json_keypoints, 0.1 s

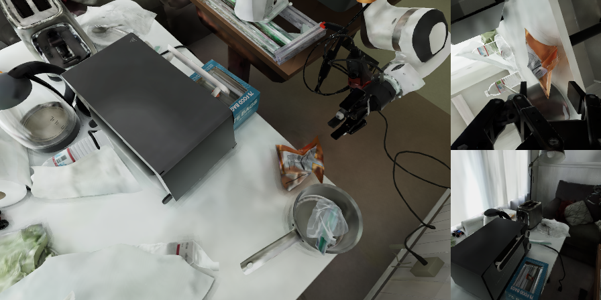R 226 581 80, 94 -4 -34, -30 37 -88, 53. Camera 663 662 623, -29 -35 -89, -78 62 1
{"arm": {"points": [113.6, 586.1, 120.6, 237.3, 567.8, 112.1, 215.5, 594.6, 48.1]}}

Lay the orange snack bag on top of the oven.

{"arm": {"points": [113.3, 594.0, 118.9, 237.2, 576.5, 111.7, 215.7, 602.3, 46.9]}}
